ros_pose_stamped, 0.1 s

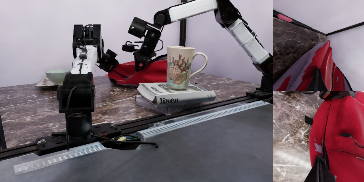R 368 6 90, 50 10 -86, 45 -88 16, 4. L 589 -4 84, 36 -86 -35, -22 -45 87, 0. Camera -552 563 269, 83 -49 -25, -51 -86 -1
right_pose: {position: {x: 0.3685, y: 0.0057, z: 0.0903}, orientation: {x: 0.933, y: 0.244, z: 0.265, w: 0.014}}
right_gripper: {position: 0.0036}
left_pose: {position: {x: 0.5887, y: -0.0043, z: 0.0839}, orientation: {x: 0.823, y: 0.006, z: 0.216, w: 0.525}}
left_gripper: {position: 0.0000}

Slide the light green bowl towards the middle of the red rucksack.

right_pose: {position: {x: 0.3736, y: 0.0074, z: 0.0960}, orientation: {x: 0.930, y: 0.238, z: 0.280, w: 0.013}}
right_gripper: {position: 0.0000}
left_pose: {position: {x: 0.5830, y: -0.0091, z: 0.0800}, orientation: {x: 0.825, y: 0.004, z: 0.203, w: 0.527}}
